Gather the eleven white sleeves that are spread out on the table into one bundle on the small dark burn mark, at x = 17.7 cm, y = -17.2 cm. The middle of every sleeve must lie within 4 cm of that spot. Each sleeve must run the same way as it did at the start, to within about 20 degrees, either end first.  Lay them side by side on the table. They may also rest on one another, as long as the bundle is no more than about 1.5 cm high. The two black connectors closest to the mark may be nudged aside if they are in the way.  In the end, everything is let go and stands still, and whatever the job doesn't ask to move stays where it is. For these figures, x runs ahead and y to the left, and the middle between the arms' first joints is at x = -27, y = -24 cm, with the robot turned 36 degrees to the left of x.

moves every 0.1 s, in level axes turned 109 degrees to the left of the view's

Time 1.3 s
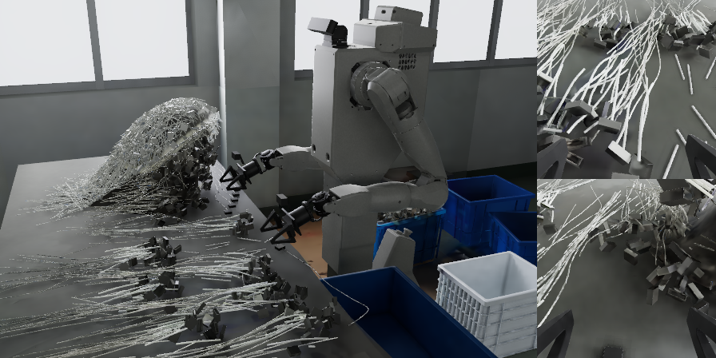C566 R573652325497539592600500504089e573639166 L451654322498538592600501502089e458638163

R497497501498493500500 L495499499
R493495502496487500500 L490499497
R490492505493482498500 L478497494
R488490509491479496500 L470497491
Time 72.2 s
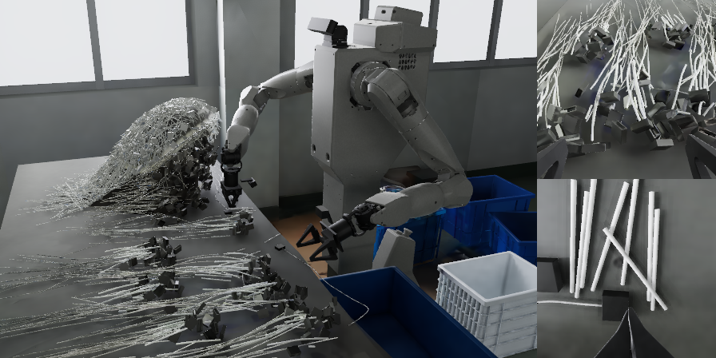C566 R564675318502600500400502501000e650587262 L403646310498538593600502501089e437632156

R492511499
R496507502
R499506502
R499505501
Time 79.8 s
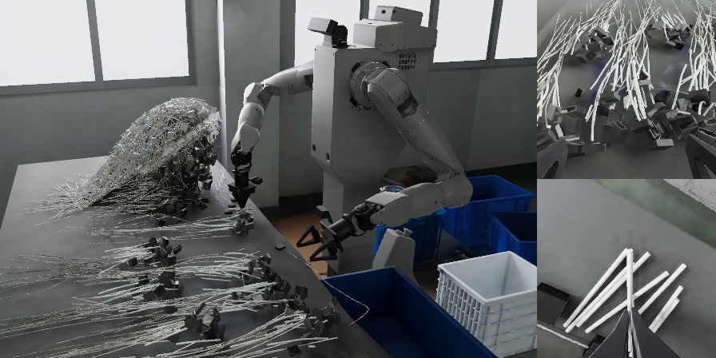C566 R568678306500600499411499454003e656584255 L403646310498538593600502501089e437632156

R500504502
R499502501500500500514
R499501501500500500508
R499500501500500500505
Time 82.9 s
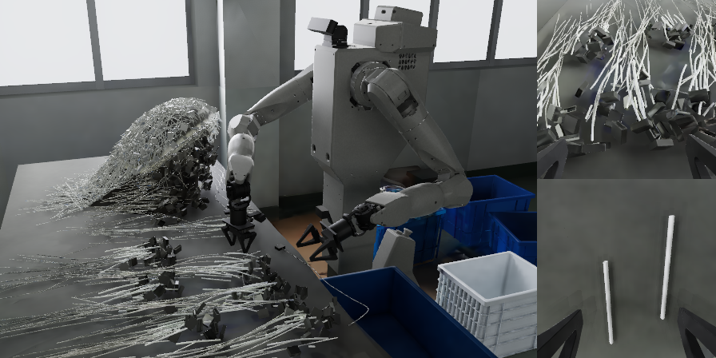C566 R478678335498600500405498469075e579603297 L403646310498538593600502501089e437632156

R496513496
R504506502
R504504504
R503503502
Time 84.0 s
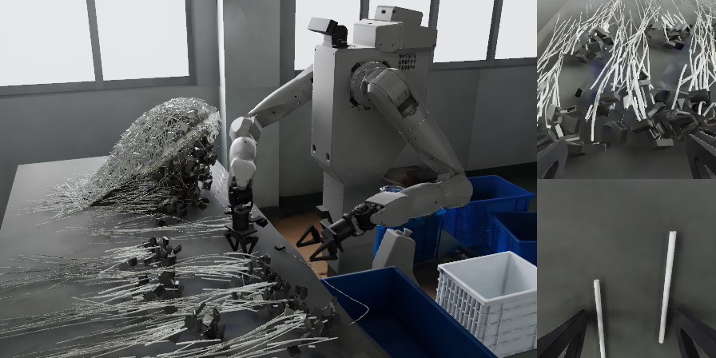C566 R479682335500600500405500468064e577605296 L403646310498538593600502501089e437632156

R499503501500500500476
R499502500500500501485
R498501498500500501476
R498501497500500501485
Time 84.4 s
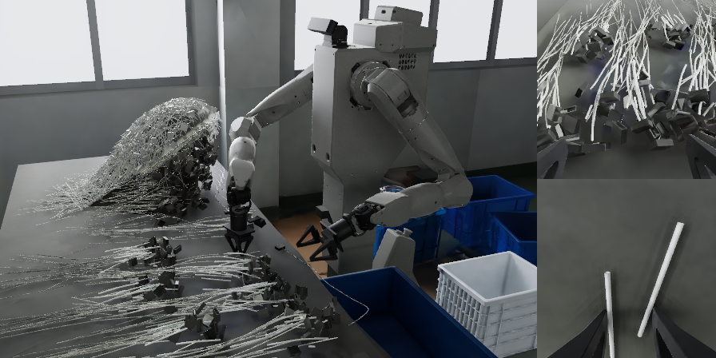C566 R479682337500600501405500469031e577604296 L403646310498538593600502501089e437632156

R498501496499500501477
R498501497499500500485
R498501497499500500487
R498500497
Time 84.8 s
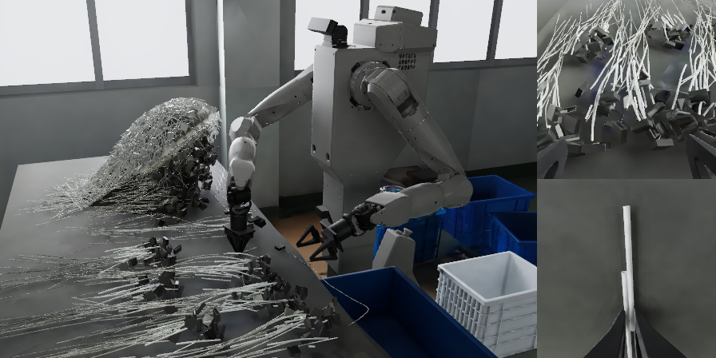C566 R479682337500600501405500469007e577605296 L403646310498538593600502501089e437632156

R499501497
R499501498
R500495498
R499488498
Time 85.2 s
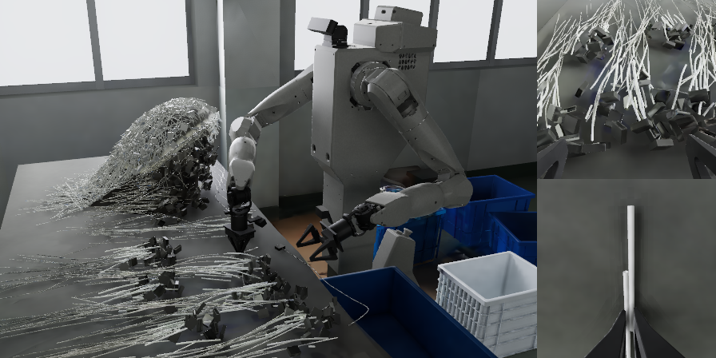C566 R479681335500600499405499469006e577604296 L403646310498538593600502501089e437632156

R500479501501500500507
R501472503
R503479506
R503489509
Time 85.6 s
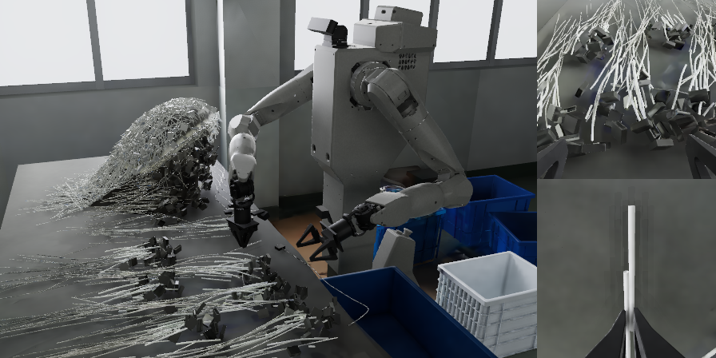C566 R478675333499600499405499467006e579603297 L403646310498538593600502501089e437632156

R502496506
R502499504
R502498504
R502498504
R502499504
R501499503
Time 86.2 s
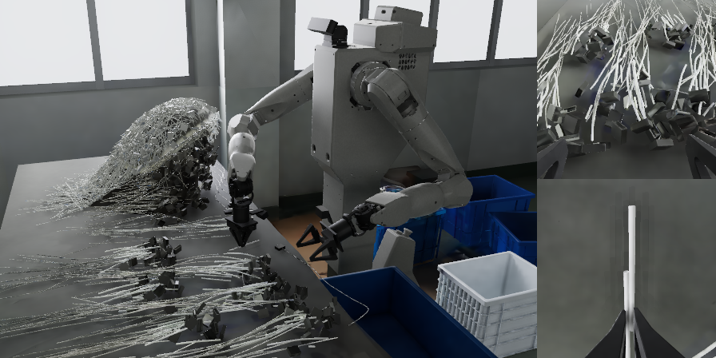C566 R478674334500600500405499468006e579602298 L403646310498538593600502501089e437632156

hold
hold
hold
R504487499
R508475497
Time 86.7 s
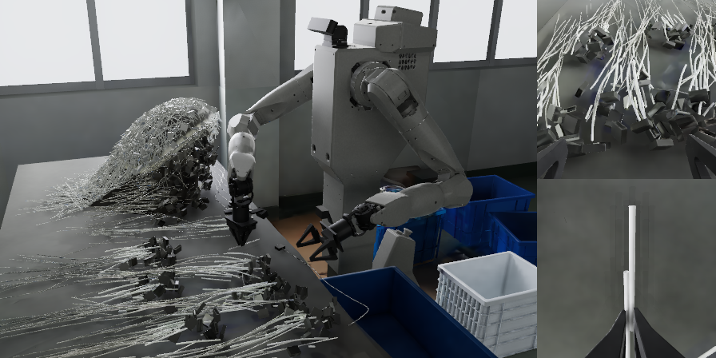C566 R480673334501600499405501468006e581601298 L403646310498538593600502501089e437632156

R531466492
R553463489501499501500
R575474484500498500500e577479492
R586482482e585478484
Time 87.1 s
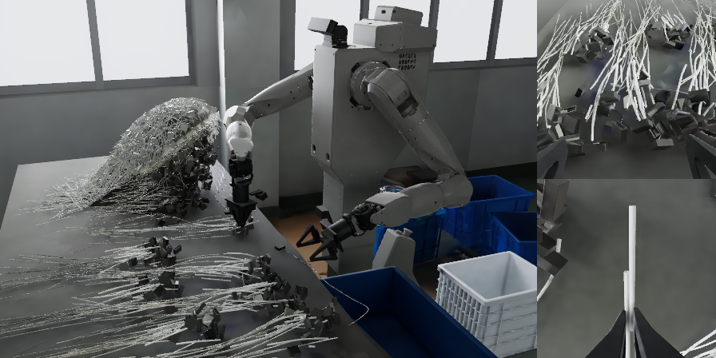C566 R494661330499600500406499467006e597596297 L403646310498538593600502501089e437632156

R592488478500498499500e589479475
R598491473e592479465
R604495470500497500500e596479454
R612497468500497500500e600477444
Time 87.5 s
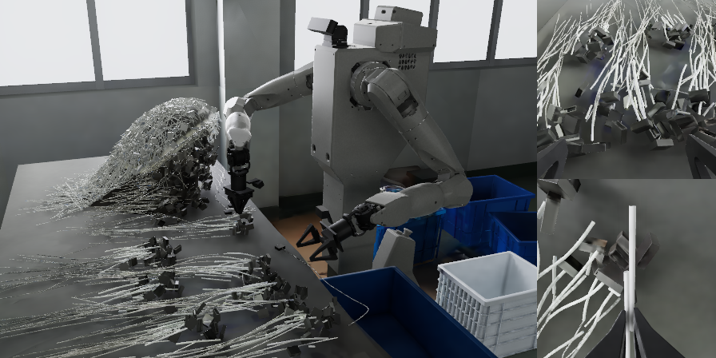C566 R516659325499600500406500465006e618592290 L403646310498538593600502501089e437632156

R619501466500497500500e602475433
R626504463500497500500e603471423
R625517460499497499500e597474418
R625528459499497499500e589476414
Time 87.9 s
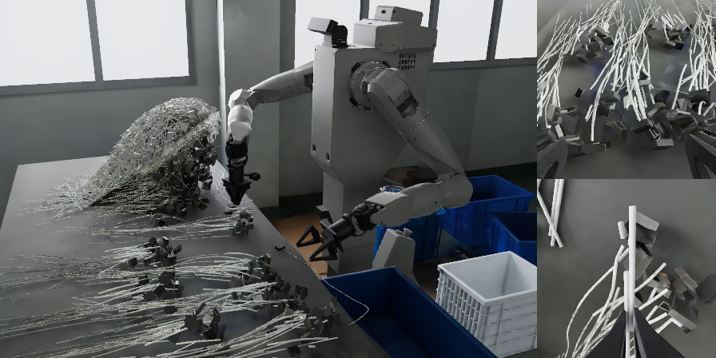C566 R538660321499600502407499463006e637588278 L403646310498538593600502501089e437632156

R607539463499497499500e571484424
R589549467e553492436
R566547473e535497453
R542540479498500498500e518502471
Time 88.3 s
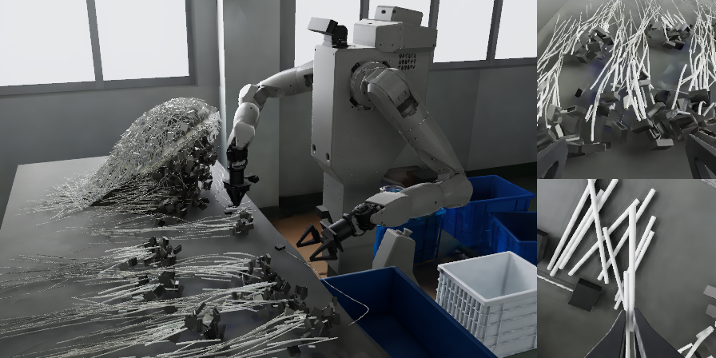C566 R562674313500600501408500461006e651585263 L403646310498538593600502501089e437632156

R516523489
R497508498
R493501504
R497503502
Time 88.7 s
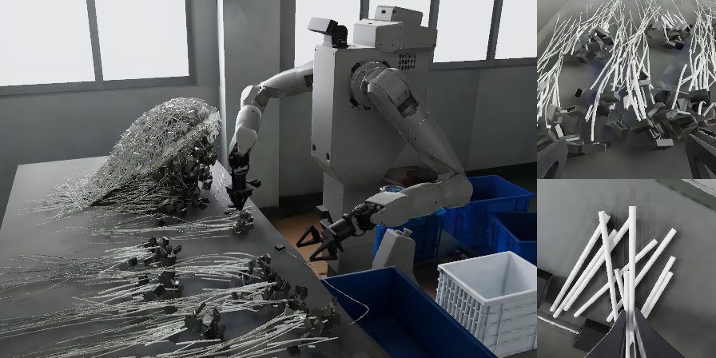C566 R564679311500600500408500461006e652587260 L403646310498538593600502501089e437632156

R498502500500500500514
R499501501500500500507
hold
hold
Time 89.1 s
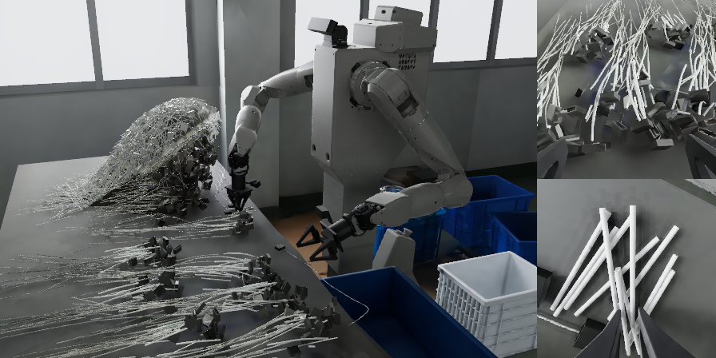C566 R564679311501600500408501461013e652587260 L403646310498538593600502501089e437632156

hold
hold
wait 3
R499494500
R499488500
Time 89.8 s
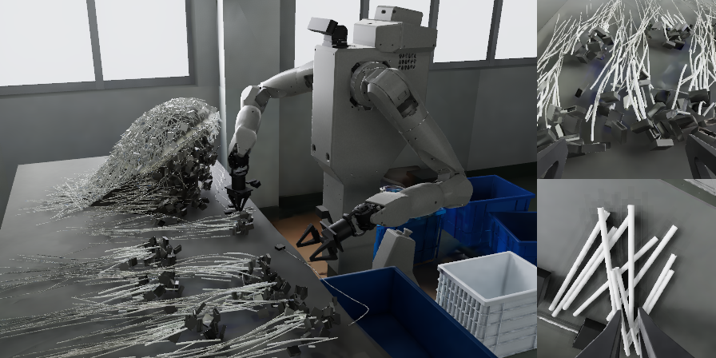C566 R563679311501600500408500461013e652586260 L403646310498538593600502501089e437632156

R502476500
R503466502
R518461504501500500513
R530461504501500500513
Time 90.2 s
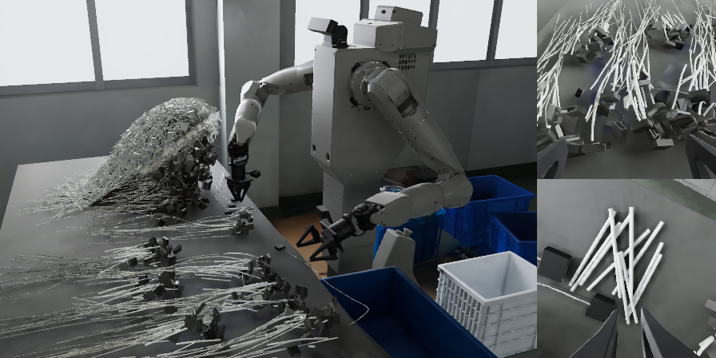C566 R565667311500600499408499460021e656581258 L403646310498538593600502501089e437632156

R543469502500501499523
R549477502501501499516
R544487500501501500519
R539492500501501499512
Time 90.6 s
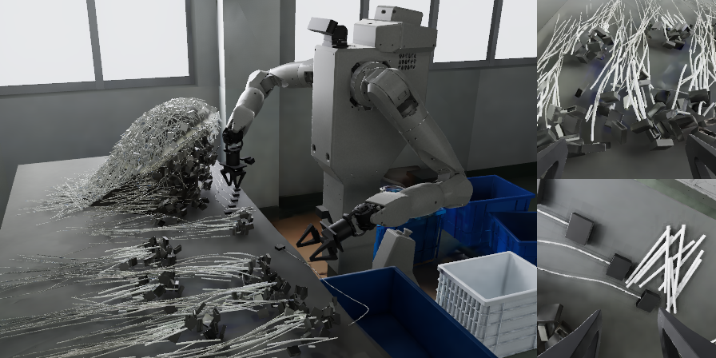C566 R582658311500600500408500461047e664572249 L403646310498538593600502501089e437632156

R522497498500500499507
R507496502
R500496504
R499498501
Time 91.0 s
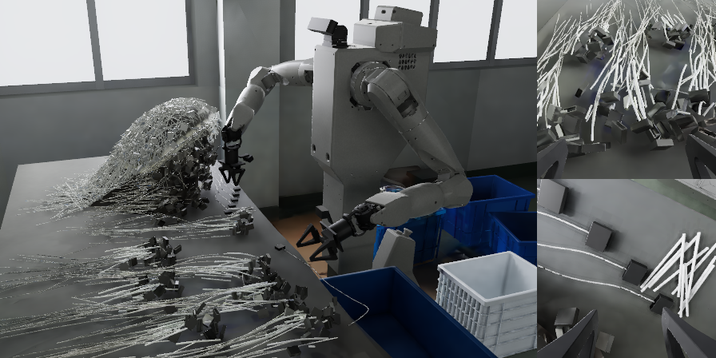C566 R586658312500600501408500461050e666569246 L403646310498538593600502501089e437632156

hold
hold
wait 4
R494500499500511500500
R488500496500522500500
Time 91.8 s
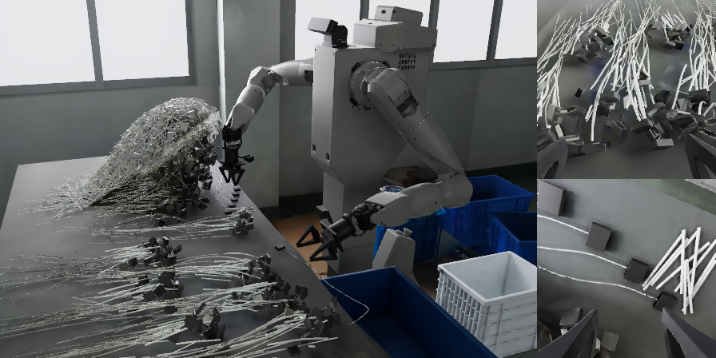C566 R585657312501600501404502471050e665569247 L403646310498538593600502501089e437632156

R476506492499535501470
R470512491499543501470
R476525492499533501482e488527507
R483536491499522501500e488530503
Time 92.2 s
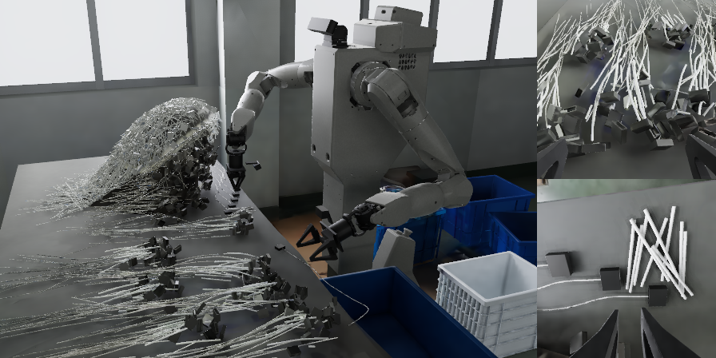C566 R576662310500600502401499514018e662574251 L403646310498538593600502501089e437632156

R492542491498512500500e490528499
R498543493498506500500
R499530495
R500519498
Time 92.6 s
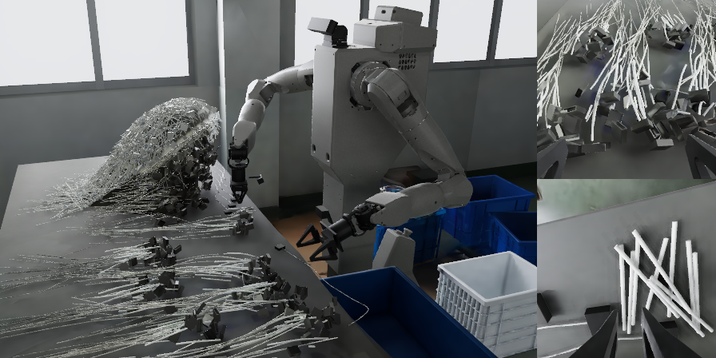C566 R575675307500600499402500521019e659582251 L403646310498538593600502501089e437632156

R501511500
R501508501
R500506500
R500505500
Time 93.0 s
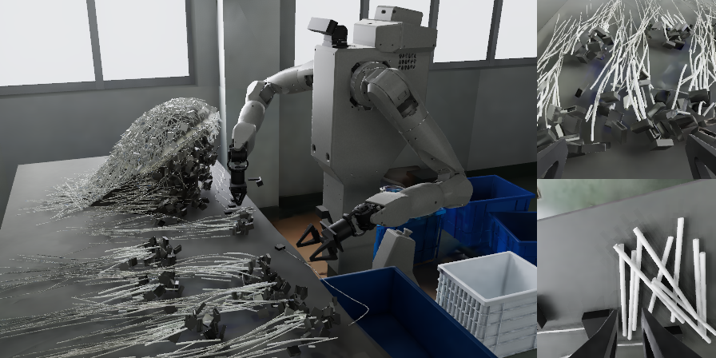C566 R575677308500600500402500522019e659583251 L403646310498538593600502501089e437632156

R500503500
hold
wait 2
R500504500
R499507499
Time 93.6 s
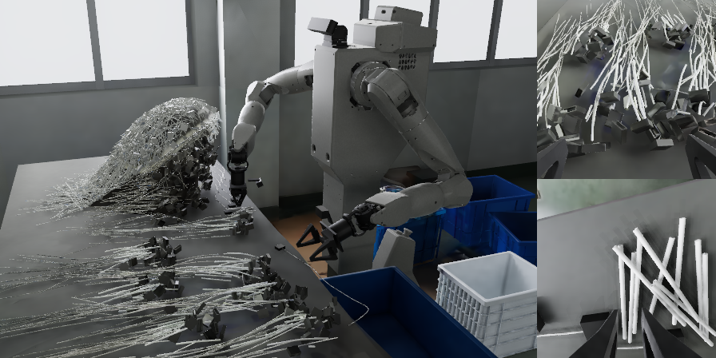C566 R575678308500600500402500522019e658583251 L403646310498538593600502501089e437632156

R499505499
R499504499
R500505500
R500506500
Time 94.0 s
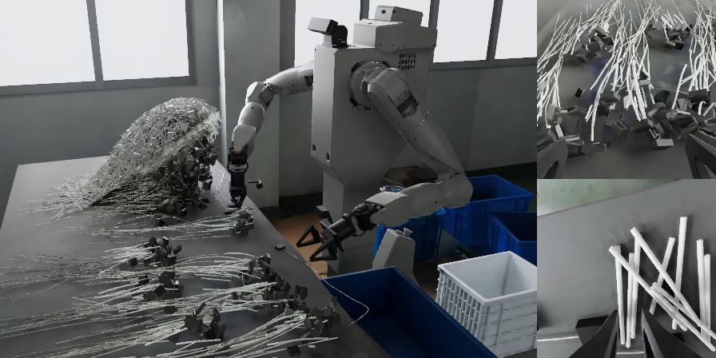C566 R575680309500600501402499522019e658584251 L403646310498538593600502501089e437632156

R500506499
R500506499e498507497
R500505499e498507496
R500507496
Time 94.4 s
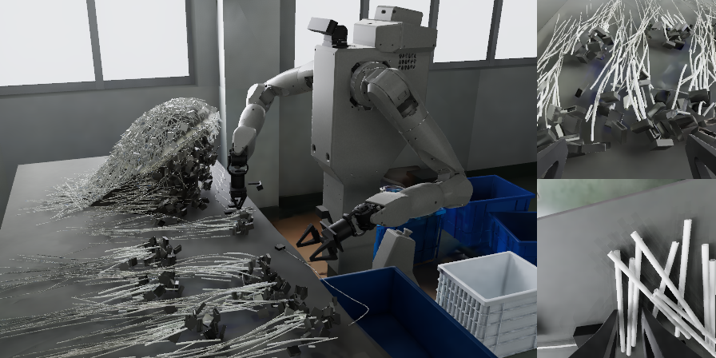C566 R575681308500600500403500522019e657586251 L403646310498538593600502501089e437632156

R500500500
R500500500
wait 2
R500500500500500500496
hold
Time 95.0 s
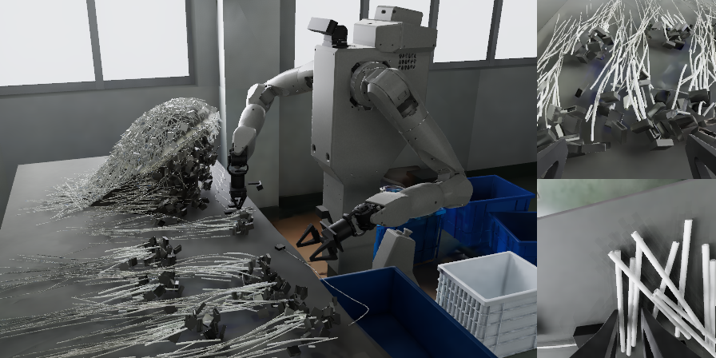C566 R575681308500600500402500522017e657586251 L403646310498538593600502501089e437632156

R499500500500500500493
hold
hold
hold
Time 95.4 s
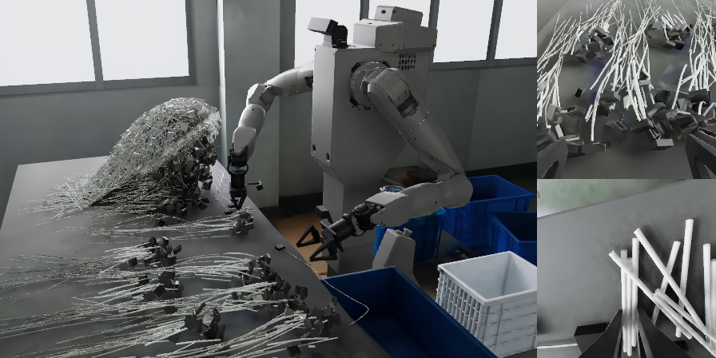C566 R575681308500600500402500522011e657586251 L403646310498538593600502501089e437632156

R498500500500502500500
R498500500500505500500
R498500501500508500500
R498501500500509500500
